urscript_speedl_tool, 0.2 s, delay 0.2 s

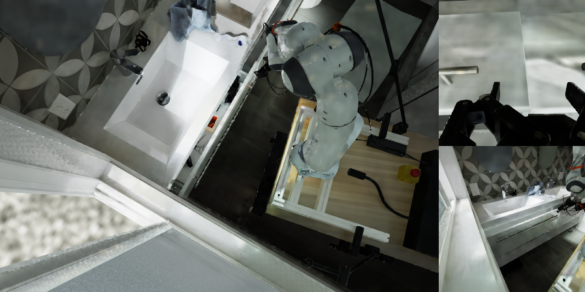R 201 1294 680, -45 85 27, -53 -1 -85, 88. Camera 1194, 0 98 21, 100 0 0

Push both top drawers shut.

speedl(in_tool([-0.046, 0.003, 0.033, -0.02, 0.01, 0.00]), a=5)
rq_move(1)
